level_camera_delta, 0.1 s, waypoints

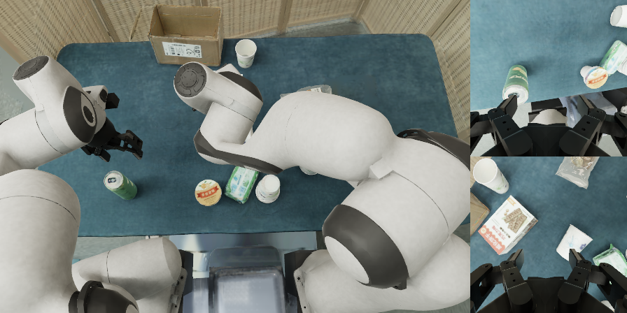R -30 878 436, 17 94 28, 59 13 -80, 66. L -289 831 273, 22 96 -19, 97 -22 0, 85. Camera 1063, 0 95 31, 100 0 0

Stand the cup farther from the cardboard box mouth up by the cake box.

R499515508510492479501 L472517475497503523500
